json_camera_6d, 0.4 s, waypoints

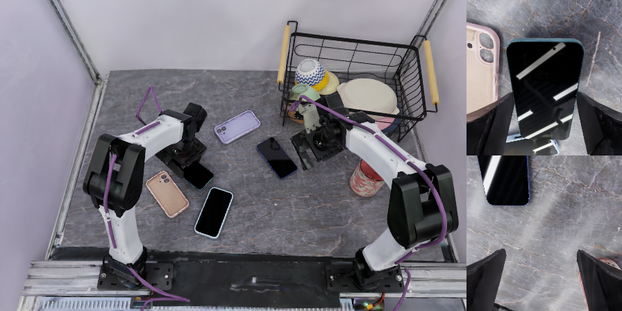R 240 8 989, -18 17 97, 85 -46 24, 84. L -144 34 1063, -21 34 92, 64 -66 40, 72. Camera 973, -3 -50 -87
{"right": {"position": [0.240, 0.008, 0.989], "rotation": [-0.487, -0.871, 0.065, 0.854, -0.459, 0.243], "gripper": 0.084}, "left": {"position": [-0.144, 0.034, 1.063], "rotation": [-0.737, -0.671, 0.077, 0.641, -0.658, 0.395], "gripper": 0.072}}

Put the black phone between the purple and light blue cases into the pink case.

{"right": {"position": [0.240, 0.008, 0.989], "rotation": [-0.486, -0.872, 0.061, 0.855, -0.460, 0.241], "gripper": 0.085}, "left": {"position": [-0.180, 0.068, 1.021], "rotation": [-0.639, -0.758, 0.132, 0.750, -0.576, 0.324], "gripper": 0.058}}
